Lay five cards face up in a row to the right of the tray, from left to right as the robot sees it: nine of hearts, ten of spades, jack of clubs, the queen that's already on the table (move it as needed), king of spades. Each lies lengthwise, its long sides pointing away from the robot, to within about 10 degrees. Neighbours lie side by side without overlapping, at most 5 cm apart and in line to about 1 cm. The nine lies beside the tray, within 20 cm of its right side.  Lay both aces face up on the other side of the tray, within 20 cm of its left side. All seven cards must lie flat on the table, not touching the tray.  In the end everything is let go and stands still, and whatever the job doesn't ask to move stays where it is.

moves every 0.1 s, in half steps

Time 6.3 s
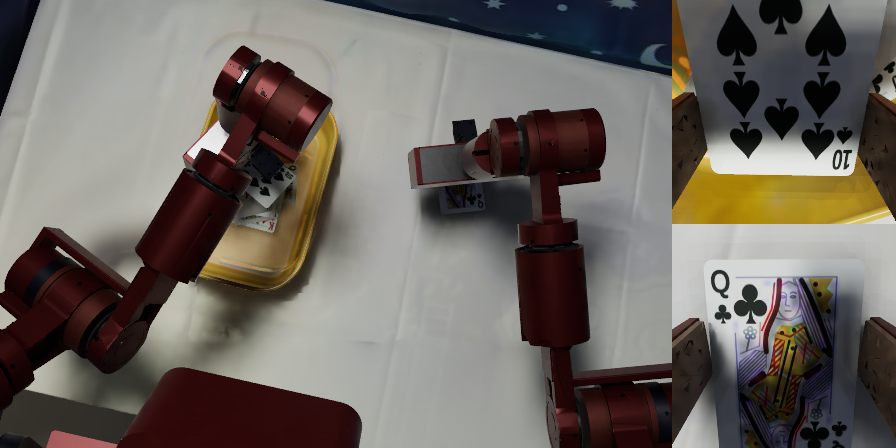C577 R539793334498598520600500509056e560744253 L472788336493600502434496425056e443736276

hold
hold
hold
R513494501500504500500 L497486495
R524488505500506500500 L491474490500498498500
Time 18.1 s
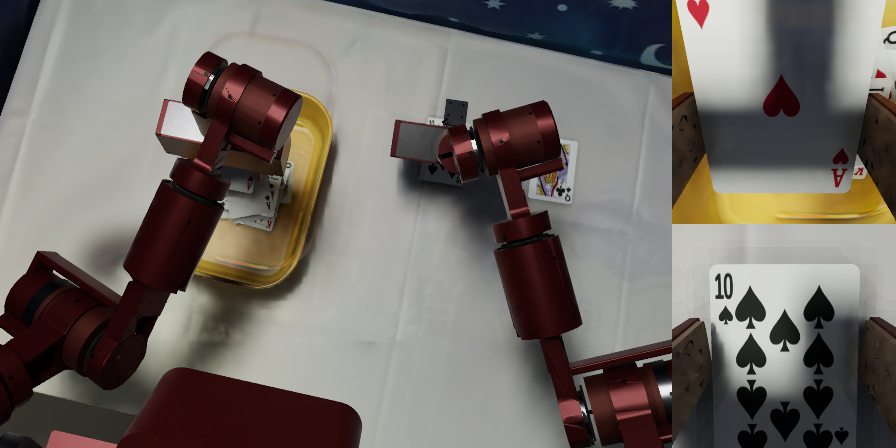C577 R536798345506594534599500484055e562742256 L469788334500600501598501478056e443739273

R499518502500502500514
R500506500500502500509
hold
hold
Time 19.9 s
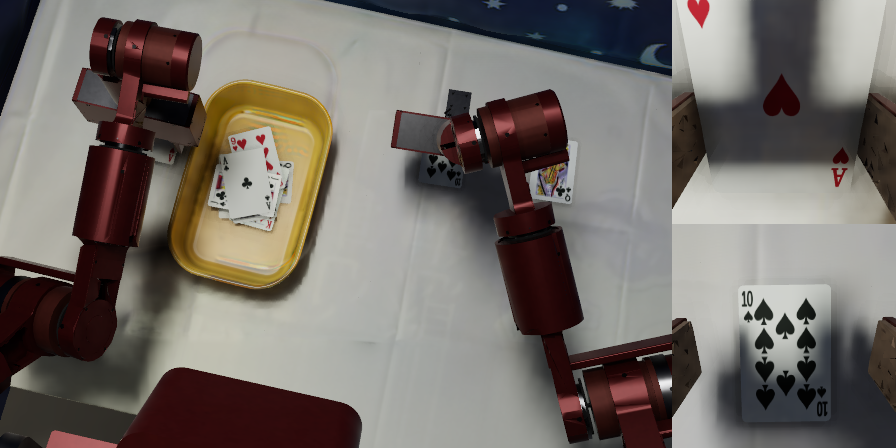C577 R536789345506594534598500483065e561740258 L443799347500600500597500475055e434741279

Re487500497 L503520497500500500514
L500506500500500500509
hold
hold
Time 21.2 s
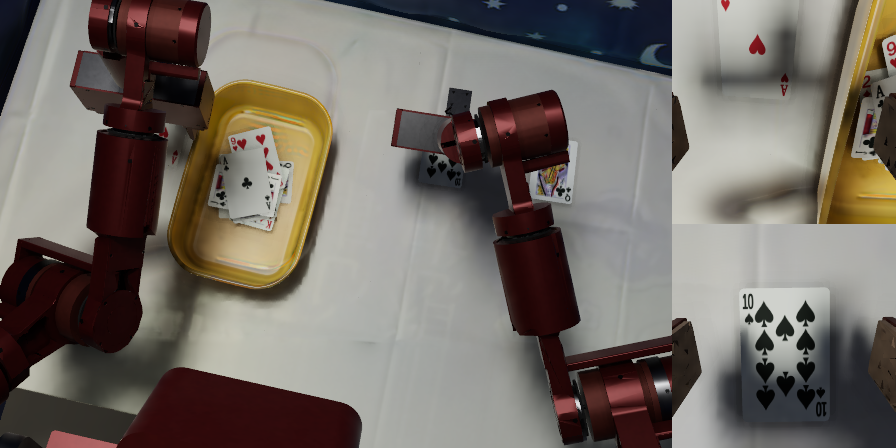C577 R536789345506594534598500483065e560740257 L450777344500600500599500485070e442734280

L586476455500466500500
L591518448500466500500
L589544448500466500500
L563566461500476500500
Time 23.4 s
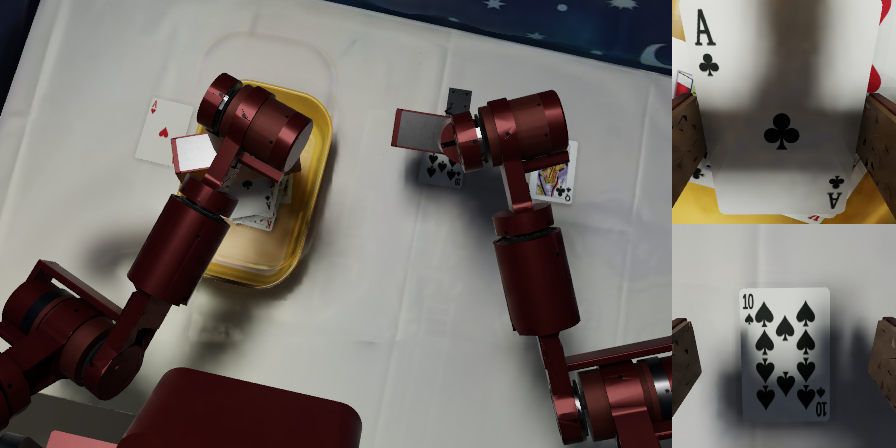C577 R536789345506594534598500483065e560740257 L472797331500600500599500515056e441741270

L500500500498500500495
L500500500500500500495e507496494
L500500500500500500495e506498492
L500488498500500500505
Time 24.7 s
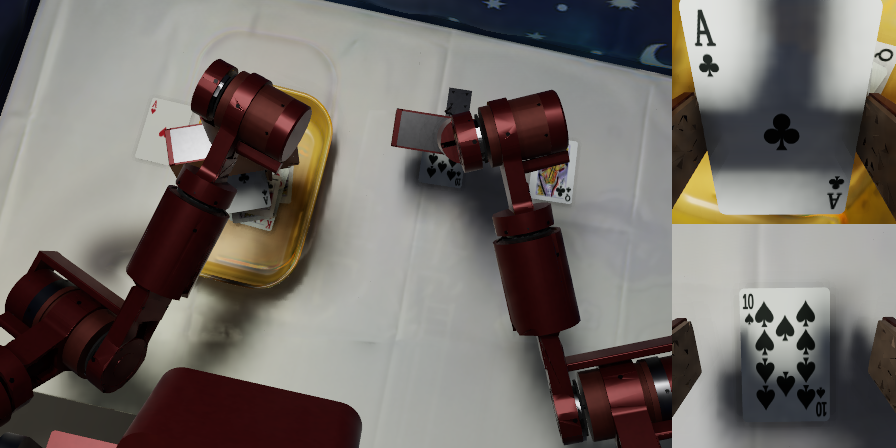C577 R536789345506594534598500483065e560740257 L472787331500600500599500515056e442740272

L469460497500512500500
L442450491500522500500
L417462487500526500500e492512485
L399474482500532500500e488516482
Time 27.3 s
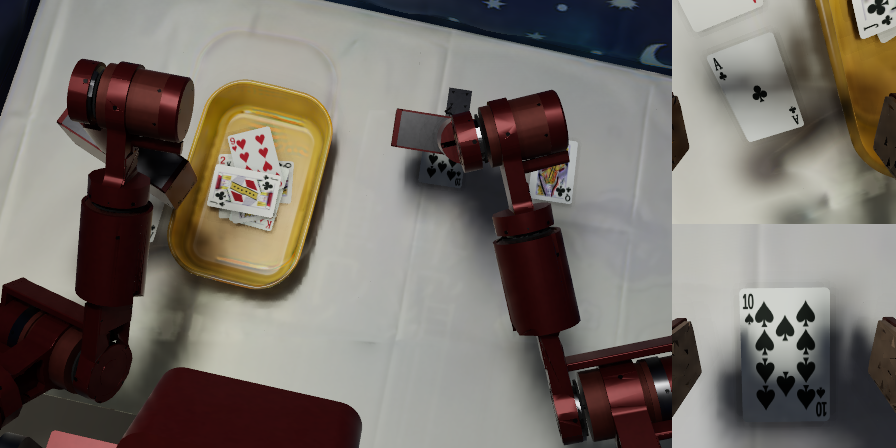C577 R536789345506594534598500483065e560740257 L446776327500600500578500437070e438744270

L559490507500576500500e522482505
L561502508500576500500e525480500
L563510508500578500500
L559518507500576500500
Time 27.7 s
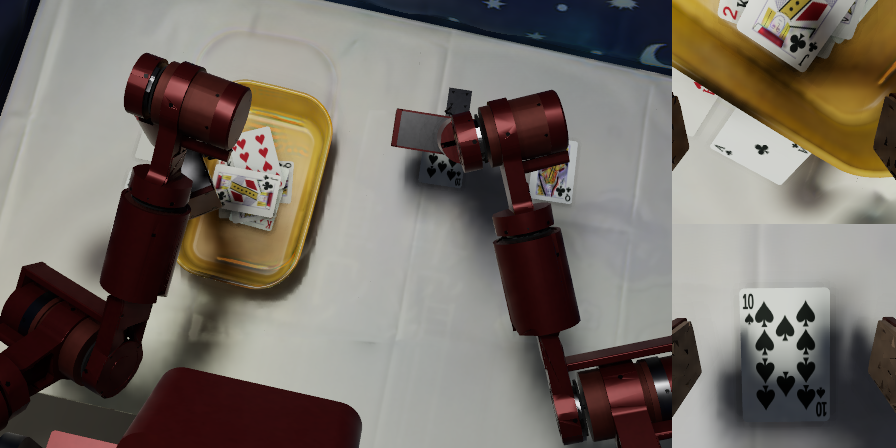C577 R536789345506594534598500483065e560740257 L459777328500600499529499404070e441741271

L555530508500572500500e508494500
L557540507500572500500e509494496
L542554505500552500500
L527566502500532500500
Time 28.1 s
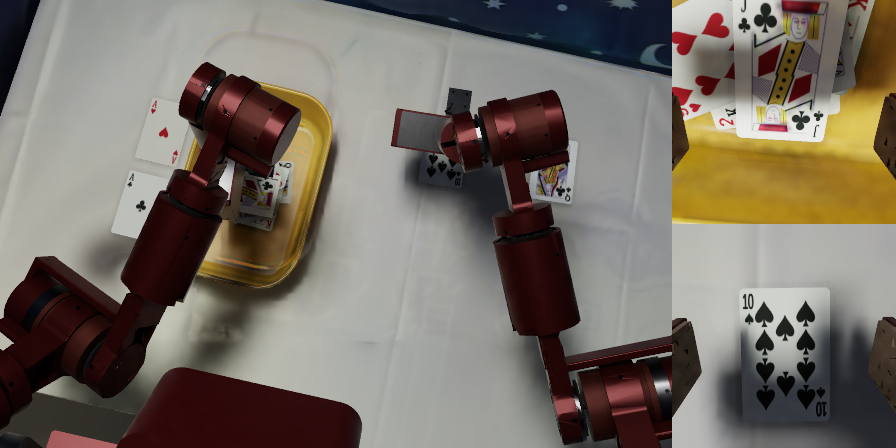C577 R536789345506594534598500483065e560740257 L470787329500600500483500401070e442741271

L512552499500516500500
L502534500
L500520500
L500514500
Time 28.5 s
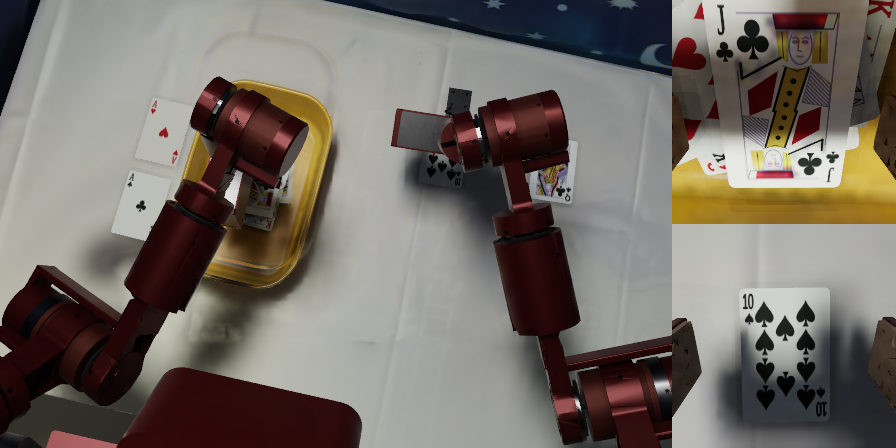C577 R536789345506594534598500483065e560740257 L471794329500600500479500402070e441742269

L500510500
L500508500
L498504500
hold
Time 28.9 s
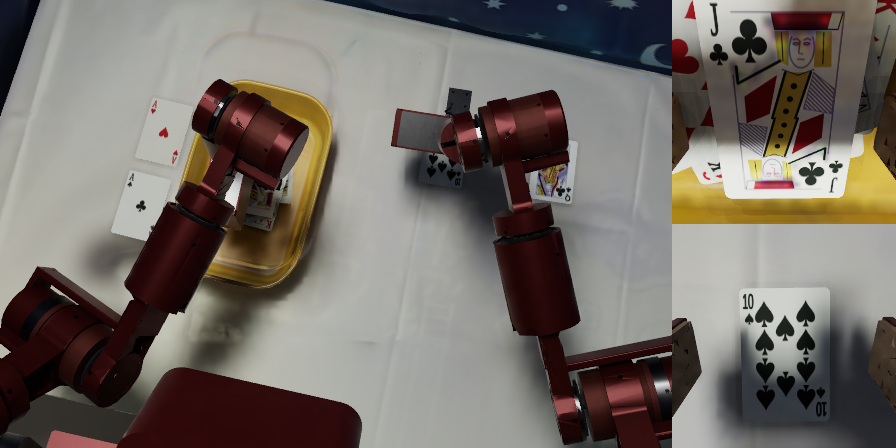C577 R536789345506594534598500483065e560740257 L471795329500600500479500402070e441742268

Le507494496
Le507494496
hold
hold
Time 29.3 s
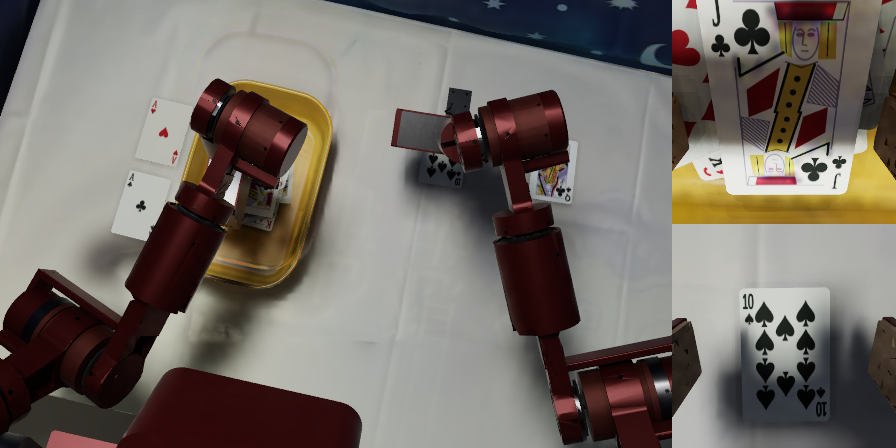C577 R536789345506594534598500483065e560740257 L471795329500600500479500402070e441742268

hold
hold
hold
hold
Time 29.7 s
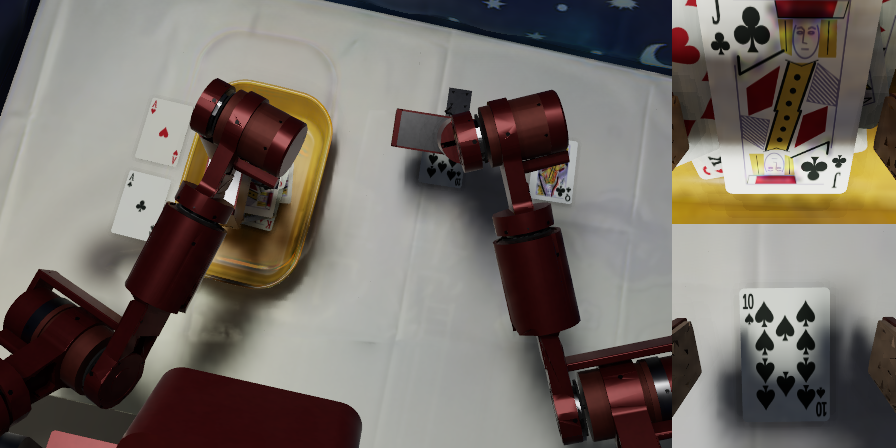C577 R536789345506594534598500483065e560740257 L470795329500600500479500402070e441742268

L500506500
L500512500
L500510500
L500506500
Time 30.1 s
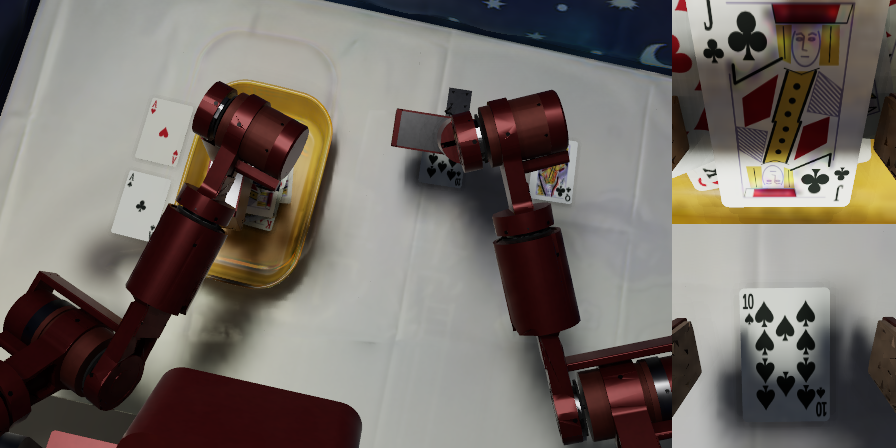C577 R536789345506594534598500483065e560740257 L471797329500600500479500402070e441742268

L500502502500500500480
L500500502500500500480
L500500500500500500493
L500502498500500500495
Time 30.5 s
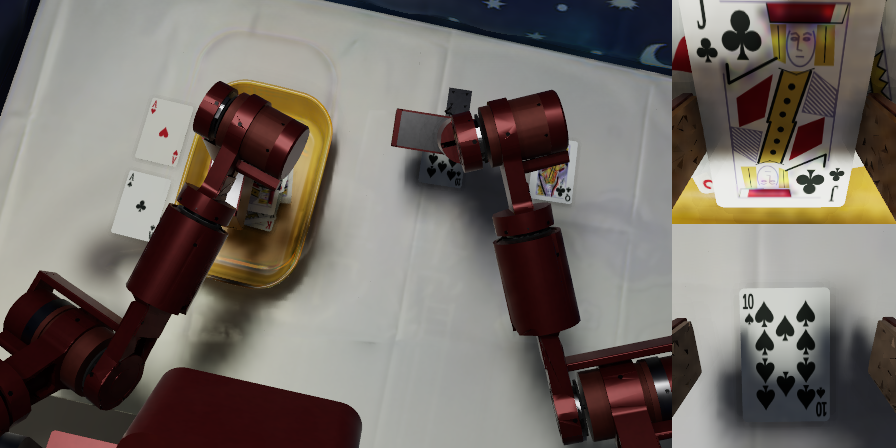C577 R536789345506594534598500483065e560740257 L471797329500600500479500402056e441742268

L500500498500500500495
L500500500500500500495
L500488500500500500505
L500474500
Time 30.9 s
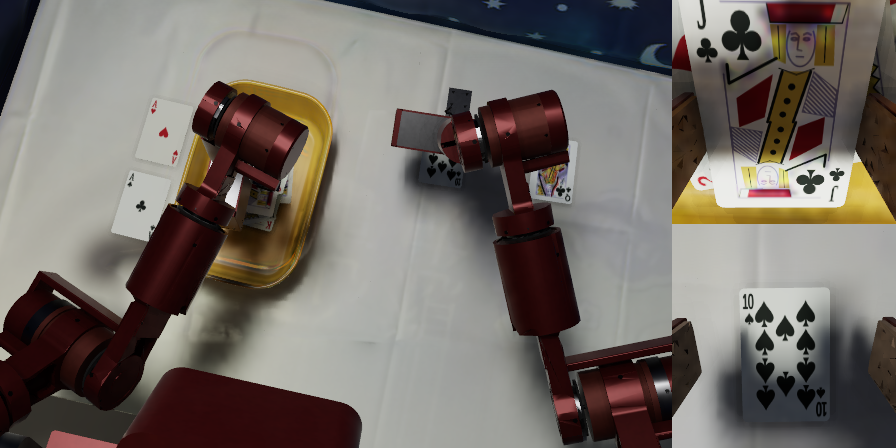C577 R536789345506594534598500483065e560740257 L471796329500600500479500402055e441742268

L500464500
L500458500
L500474502
L500492502
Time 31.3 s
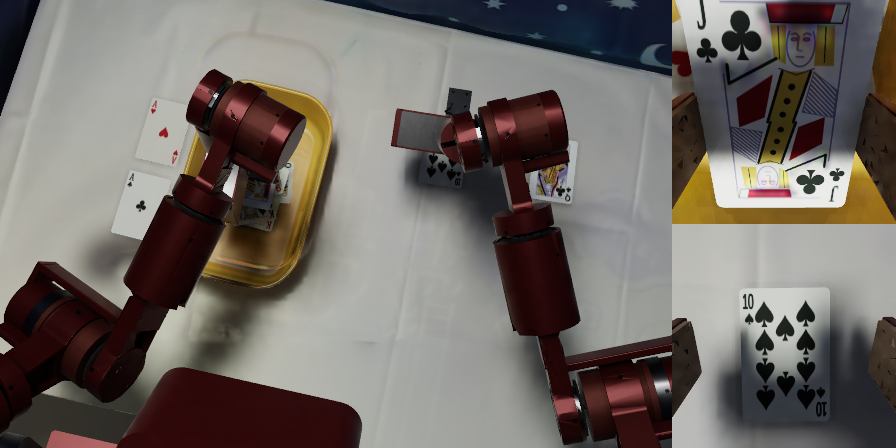C577 R536789345506594534598500483065e560740257 L470790329500600500479500402055e442741269

hold
hold
L500490498504500499500
L500482498510500498500
L493466469514500499500
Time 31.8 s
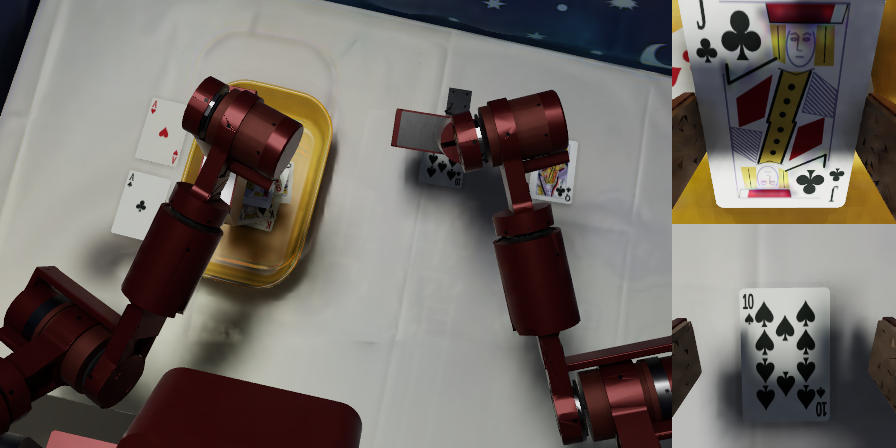C577 R536789345506594534598500483065e560740257 L470786328501600505479505402055e441743267

L486452440516500500500
L483456411512500499500
L483460391506500499500
L485470382
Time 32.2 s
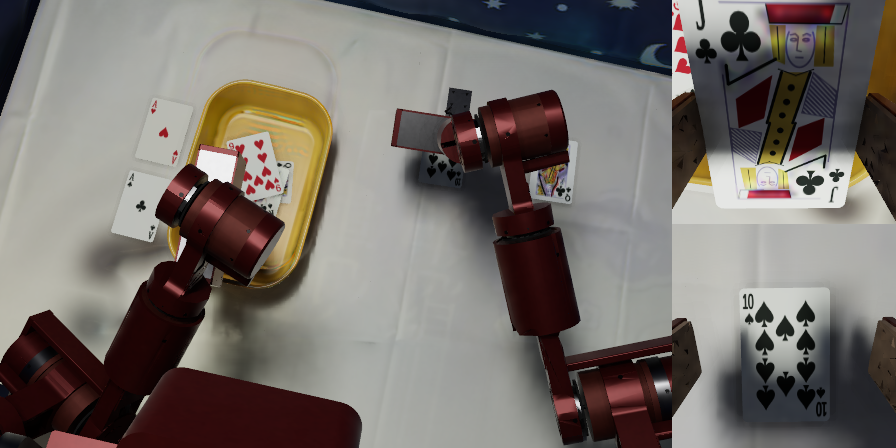C577 R536789345506594534598500483065e560740257 L467777309501599513479513403055e438750254

L486478380
L489502390496500501500
L491524399492500500500
L495562425490500500500
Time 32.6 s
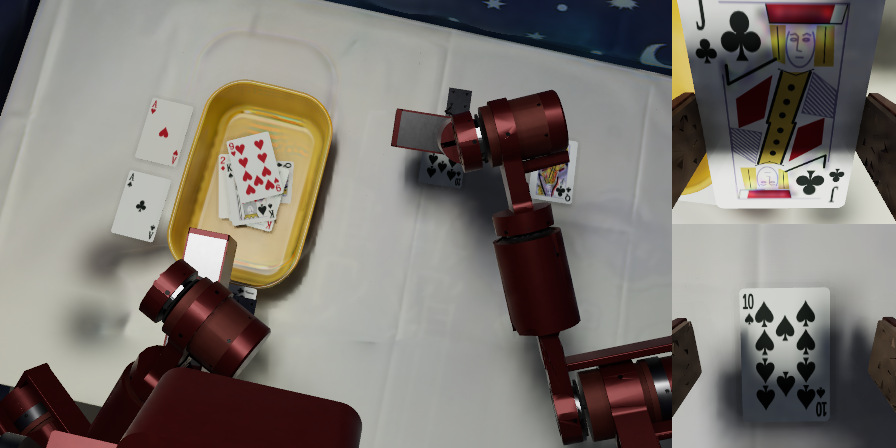C577 R536789345506594534598500483065e560740257 L465779287501600509479509403055e433754239

L498592449488500501500
L498596472486500501500
L499586486488500501500
L499560494494500501500
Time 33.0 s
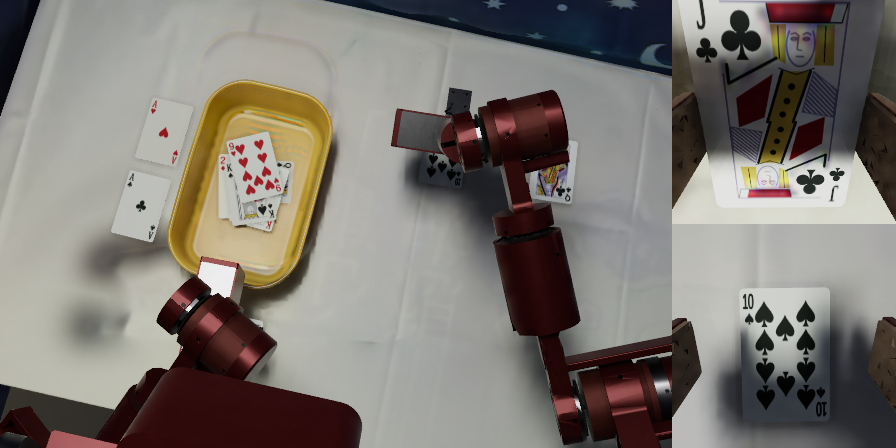C577 R536789345506594534598500483065e560740257 L465797281501600501479501402055e428756230

L497536497496500501500e512488473
L500516500498500500514e520484473
L503506497498500500509
hold
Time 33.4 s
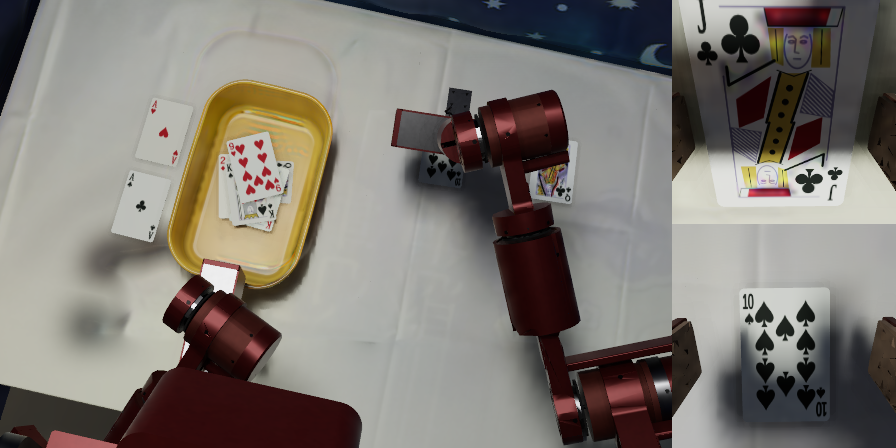C577 R536789345506594534598500483065e560740257 L465801281500600499479499402065e430754226

hold
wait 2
R493492489500494500500 L500484500
R487484478500488500500 L498468500
R493492487498494500506e501506494 L500480500e496504511
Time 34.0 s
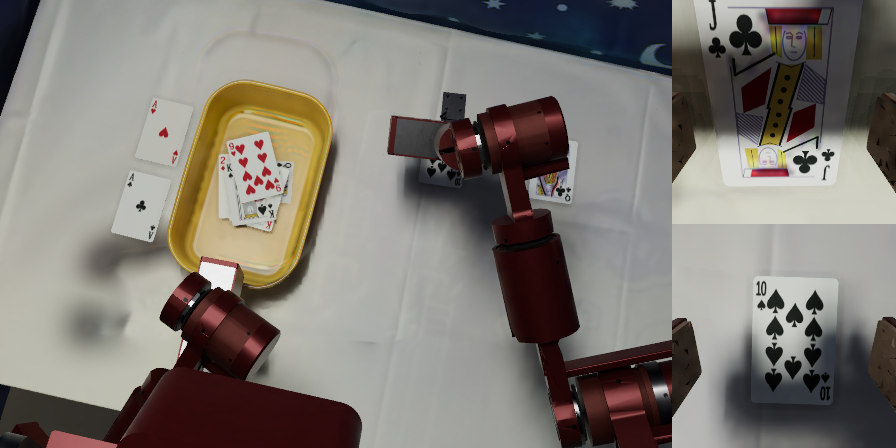C577 R534787342504594534599500487067e560742256 L465797281500600499479499402065e431754228

R499500496498500500506e500500498 L500494500e487510515
R474488469500482500500 L495456505500502500500
R451476438500464500500 L490414509500504500500
R435476423500456500500 L483396524502512500500
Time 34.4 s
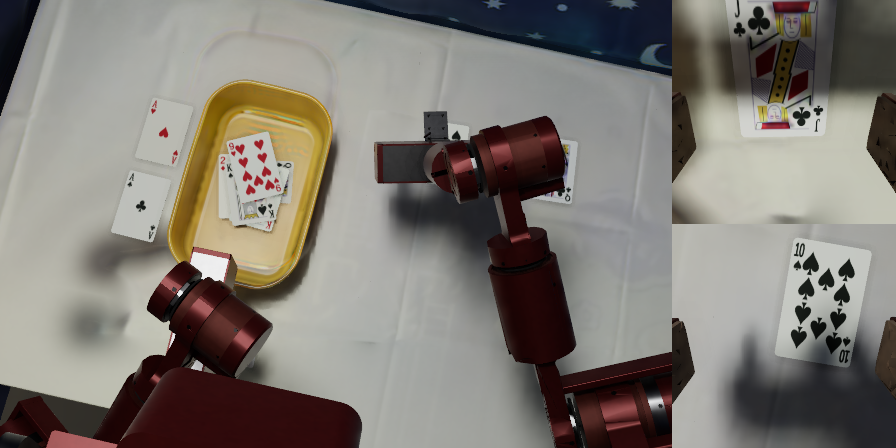C577 R527783334498594534600500505070e559745252 L463786283500600499476499403065e433754235

R426476421500452500500 L472394539502520500500
R422476420498450500500 L470416566501532498506
R420476422500450500500 L473442586500544498506
R416478423500452500500 L483470596500550500500
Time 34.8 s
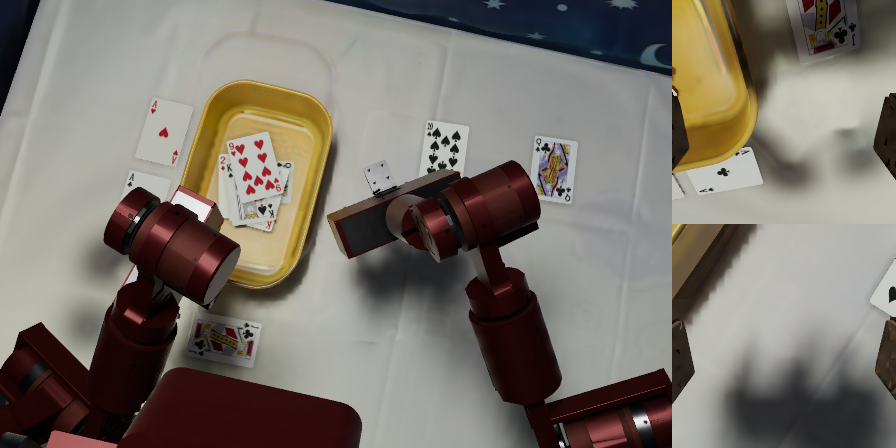C577 R511778317486594531591499542070e557748247 L457770297501600499449499414070e438749255

R414480423498450500500 L493490602502554500500
R415480425500450502500 L507506601502554500500
R413482428500450502500e484496502 L519516598500552500500
R411488428500450500500e481490506 L530526594500550500500
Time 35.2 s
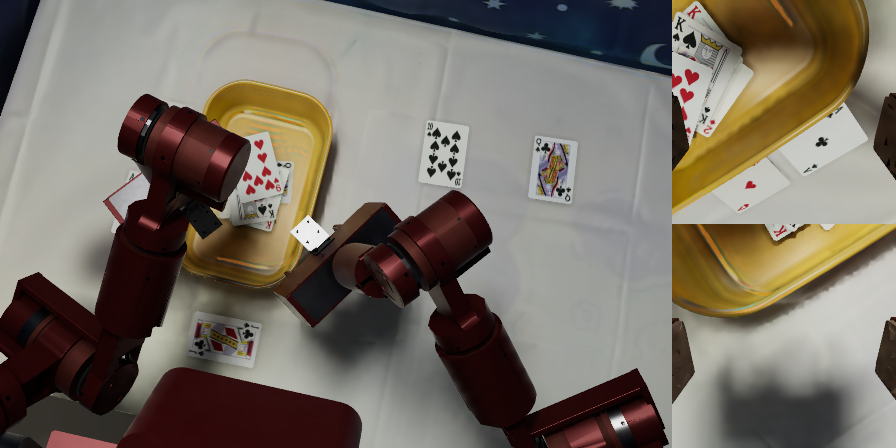C577 R492774301475594523569500572070e553748246 L460772318500600499418499442070e440744268

R412490430500450500500 L539532589502550500500
R408500433500448500500 L552546580502546500500
R405510436500450500500 L560556572500542500500
R413540444500456500500 L551566550500530500500
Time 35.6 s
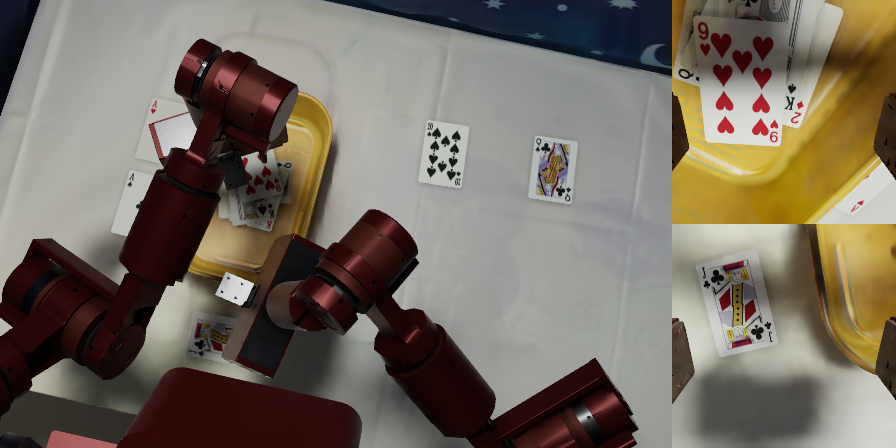C577 R472776288468594513537500593070e546746245 L470784334500600500404500472070e442738275

R422564455500462500500 L540572530500516500500
R450582471498476500500 L521556511500508500500
R474592486498488500500 L507534504
R491568496 L500520500
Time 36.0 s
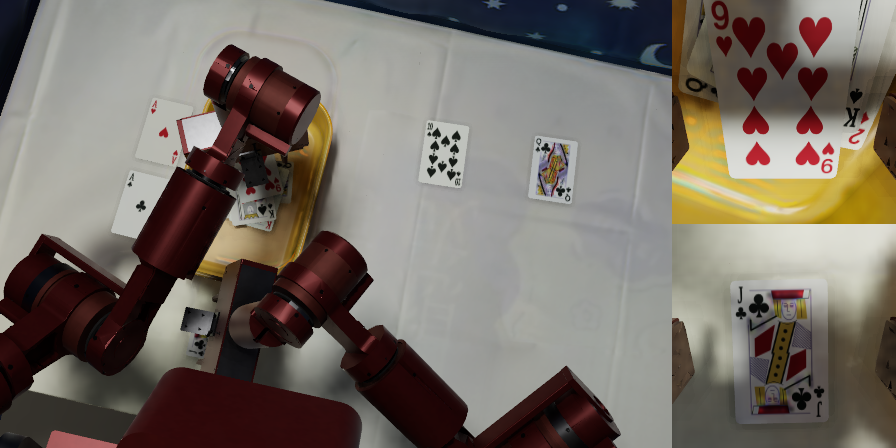C577 R463792282466594507522501598070e544748241 L474794337501600500403500477070e443737276

R497544497e512506499 L500516500
R500524500e512502506 L500510500
R502514501 L500508500
R500510500 L498504500
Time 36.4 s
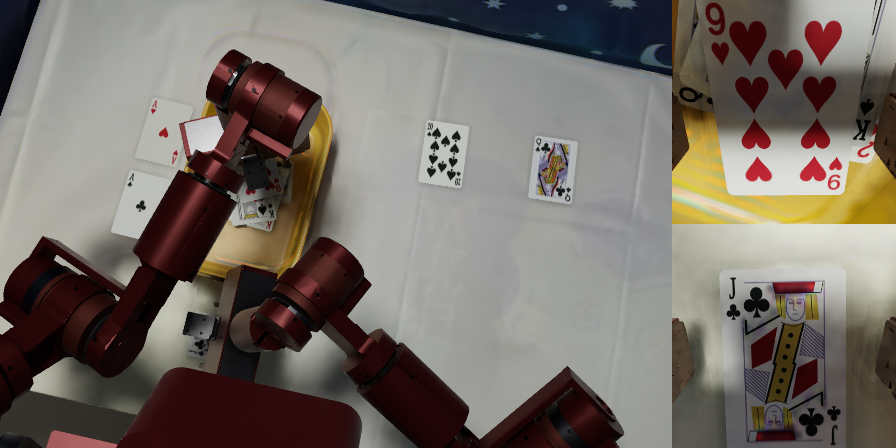C577 R462797282466594507522500598070e545749241 L475796337501600500403501478070e443737275

R500508500
R500506500
R500502500
hold
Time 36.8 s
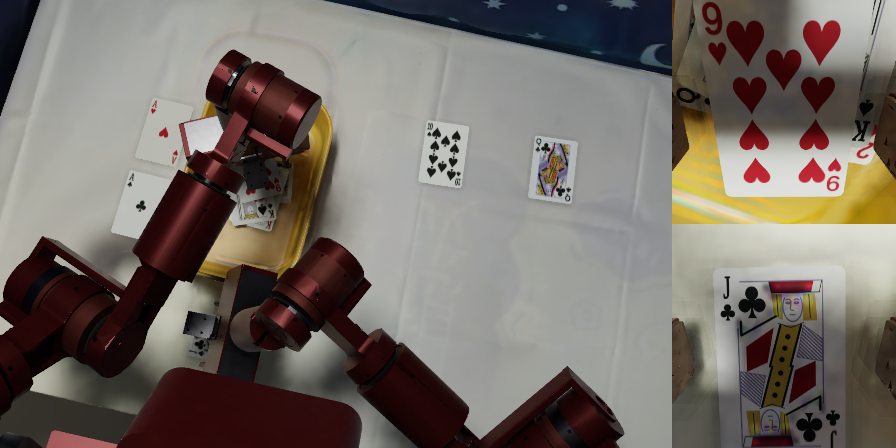C577 R462798282466594507522500598070e545749241 L475796337501600500403500478070e443737275

hold
R500508500 L500508500
R500518500 L500514500
R502514500 L500510500
R502508500 L500506500
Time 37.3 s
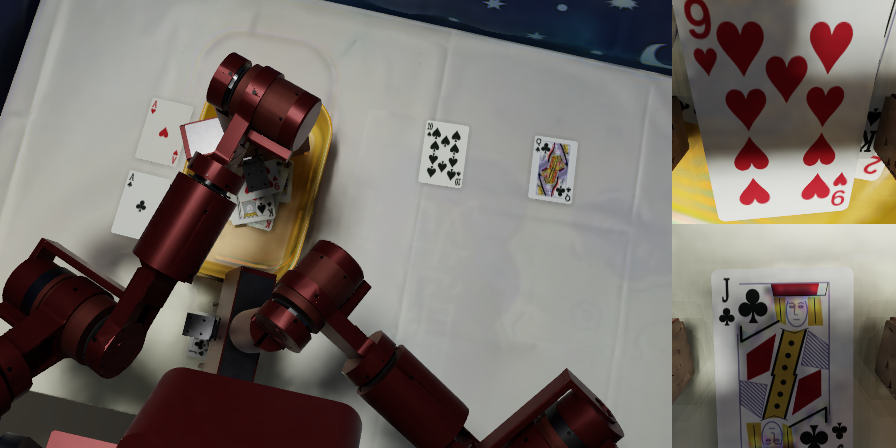C577 R462800282466594507521500598070e545750240 L475798337501600500403501478070e443737275

R502506501500500500480 L500504500500500500480
R502504501500500500480 L500502500500500500480e507494496
R505508497500500498493 L500500500500500500493e507494496
L502500500500500500495
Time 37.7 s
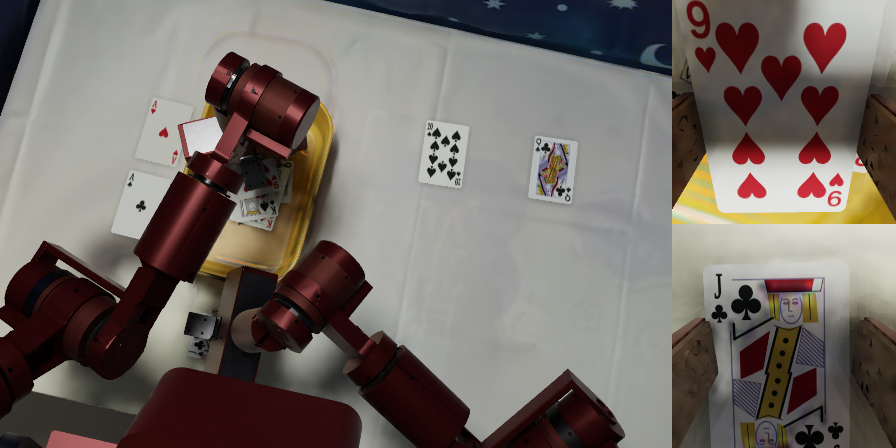C577 R462800282466594508522500598051e546750240 L474798337500600500403500477055e443737275

L500500500500500500495
L500500500500500500495
L500500500500500500505
R500488500 L500488500
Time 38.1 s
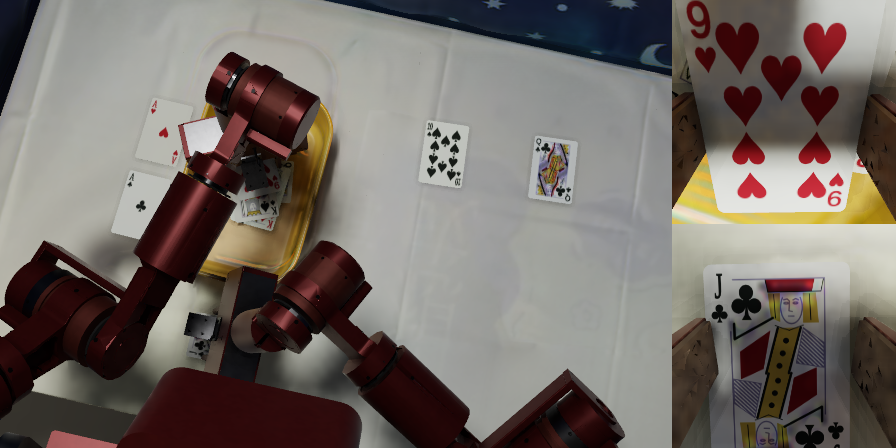C577 R462800282466594507521500598051e545750240 L474798337500600500403500477055e443737275

R500476500 L500474500
R500464500 L500464500
R500456500 L500456500
R498474500 L500474500
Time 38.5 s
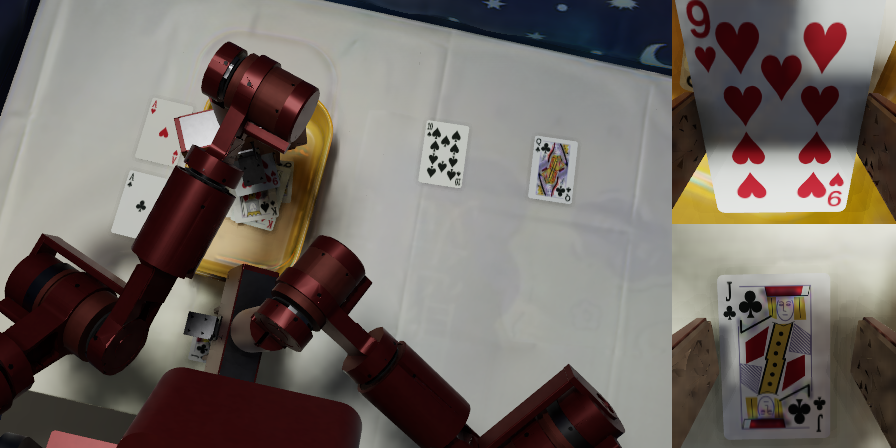C577 R463794282467594507521500598051e545749242 L474791337500600500403500477055e443736276

R498492500 L500494502
hold
hold
hold
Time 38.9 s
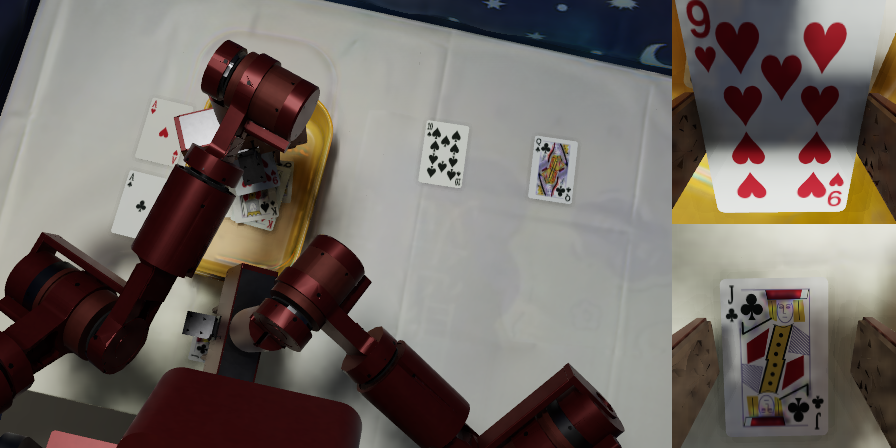C577 R463793282467594507521500598050e545748242 L474791337500600500403500477055e443736276

R499506496500498500521
R500514492500496500521
R501516494
R501518496
